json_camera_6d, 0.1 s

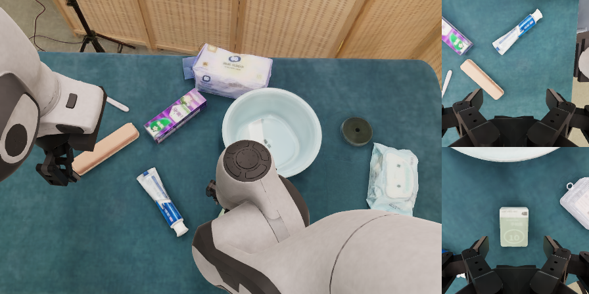R 32 145 761, -2 39 92, 88 45 -17, 74. L -252 11 580, -3 40 92, -8 91 -40, 85. Camera 848, 2 -38 -93
{"right": {"position": [0.032, 0.145, 0.761], "rotation": [0.483, -0.804, 0.347, 0.876, 0.450, -0.175], "gripper": 0.074}, "left": {"position": [-0.252, 0.011, 0.580], "rotation": [0.997, 0.083, -0.004, -0.078, 0.913, -0.400], "gripper": 0.085}}

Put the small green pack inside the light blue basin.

{"right": {"position": [0.028, 0.154, 0.791], "rotation": [0.484, -0.805, 0.343, 0.875, 0.454, -0.171], "gripper": 0.074}, "left": {"position": [-0.252, 0.011, 0.580], "rotation": [0.997, 0.083, -0.004, -0.078, 0.913, -0.400], "gripper": 0.085}}
